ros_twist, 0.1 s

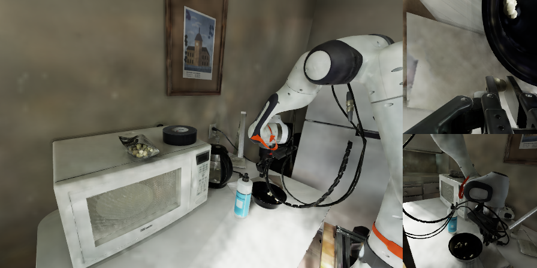R 431 -333 89, -2 1 -100, 18 98 0, 15. Camera 190 538 573, 59 -75 -30, -77 -64 5

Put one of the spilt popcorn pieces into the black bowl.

twist: {linear: {x: -0.091, y: 0.113, z: -0.005}, angular: {x: 0.00, y: 0.00, z: -0.11}}
gripper: {position: 0.015}
